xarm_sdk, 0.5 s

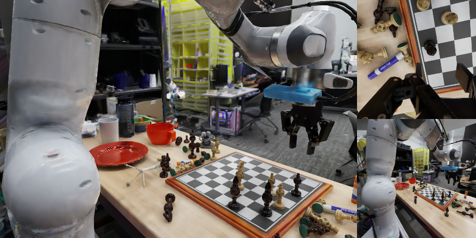R 586 -135 164, -1 0 -100, 24 97 0, 47. Camera -67 -381 409, 63 73 -25, 76 -66 -1
arm.set_servo_cartesian([586.3, -135.2, 164.1, -179.8, -0.8, 165.9])
arm.set_gripper_position(478)

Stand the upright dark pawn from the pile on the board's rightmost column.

arm.set_servo_cartesian([587.9, -135.9, 165.3, -179.9, -0.7, 165.9])
arm.set_gripper_position(471)
